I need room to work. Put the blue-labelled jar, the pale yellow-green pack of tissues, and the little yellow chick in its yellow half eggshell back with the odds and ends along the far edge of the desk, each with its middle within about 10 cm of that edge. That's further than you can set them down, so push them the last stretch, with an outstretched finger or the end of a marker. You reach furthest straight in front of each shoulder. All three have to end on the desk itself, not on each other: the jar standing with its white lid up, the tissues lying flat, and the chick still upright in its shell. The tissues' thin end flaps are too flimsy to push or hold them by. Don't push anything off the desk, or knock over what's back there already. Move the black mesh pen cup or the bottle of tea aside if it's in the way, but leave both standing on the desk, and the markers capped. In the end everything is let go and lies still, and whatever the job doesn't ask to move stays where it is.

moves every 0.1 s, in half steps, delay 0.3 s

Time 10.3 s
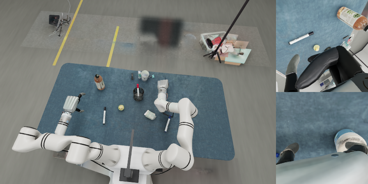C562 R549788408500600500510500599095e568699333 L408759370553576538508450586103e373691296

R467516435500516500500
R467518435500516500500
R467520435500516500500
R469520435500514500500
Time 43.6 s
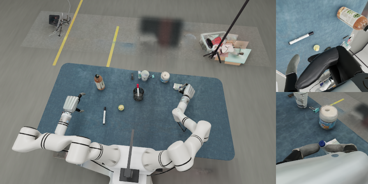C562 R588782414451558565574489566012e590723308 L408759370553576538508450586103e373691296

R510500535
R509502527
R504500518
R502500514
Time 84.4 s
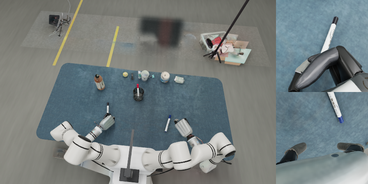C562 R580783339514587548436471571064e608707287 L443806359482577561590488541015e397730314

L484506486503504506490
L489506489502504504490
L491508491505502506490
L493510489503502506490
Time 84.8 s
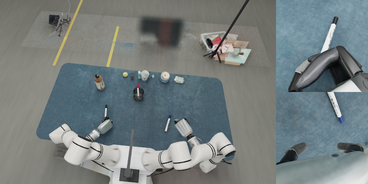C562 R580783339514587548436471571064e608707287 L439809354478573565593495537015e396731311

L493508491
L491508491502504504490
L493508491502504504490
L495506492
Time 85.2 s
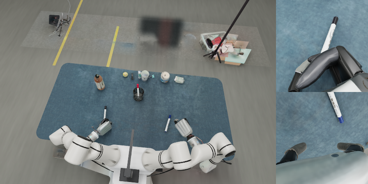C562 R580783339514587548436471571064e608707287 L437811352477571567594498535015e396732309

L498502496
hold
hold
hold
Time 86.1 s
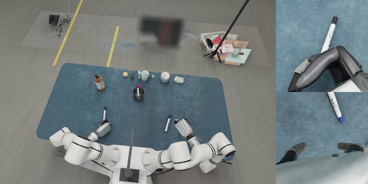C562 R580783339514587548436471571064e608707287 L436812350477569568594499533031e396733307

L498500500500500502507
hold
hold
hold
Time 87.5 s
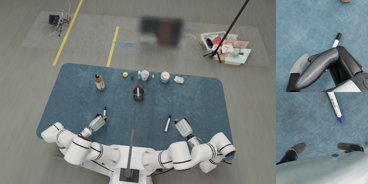C562 R580783339514587548436471571064e608707287 L428797355487580558587481545064e388722311

L484458516
L497452506
L506468499
L504488500
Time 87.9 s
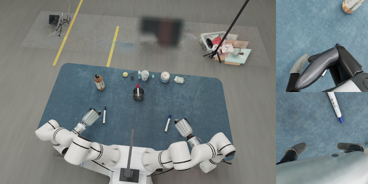C562 R580783339514587548436471571064e608707287 L420788361495584554580471552064e385714313

hold
hold
hold
hold
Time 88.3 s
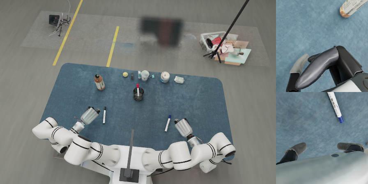C562 R580783339514587548436471571064e608707287 L420783361495584555580471552064e383710314

hold
hold
hold
hold
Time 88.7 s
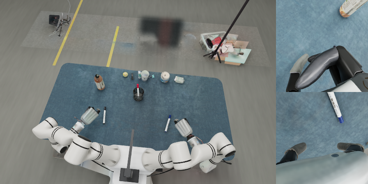C562 R580783339514587548436471571064e608707287 L420783361495584555580471552064e383710314

hold
hold
hold
hold
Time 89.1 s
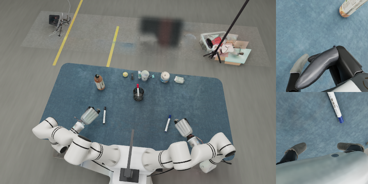C562 R580783339514587548436471571064e608707287 L420783361495584555580471552064e383710314

hold
hold
hold
hold
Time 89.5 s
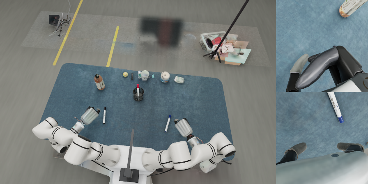C562 R580783339514587548436471571064e608707287 L420783361495584555580471552064e383710314

done
